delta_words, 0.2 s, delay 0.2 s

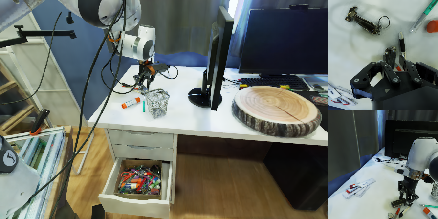R -120 472 895, -12 99 11, -81 -3 -58, 42. Camera 500, 0 58 82, 100 0 0

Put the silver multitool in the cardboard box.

R right 5 down 9 away 11 tipaway 2 ccw 1 tipright 1 close 42
